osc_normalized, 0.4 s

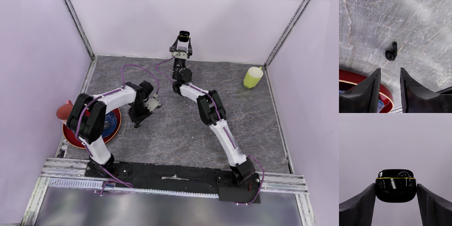R 609 -16 279, 73 -8 67, -12 -99 0, 54. L 245 201 48, 1 -2 -100, -78 -63 0, 23. Camera -191 6 919, 50 3 -87, 7 -100 1

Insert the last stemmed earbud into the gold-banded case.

[0.004, -0.003, 0.002, 0.000, 0.000, 0.000, 0.69, -0.012, 0.002, -0.104, 0.006, -0.003, 0.004, 0.15]
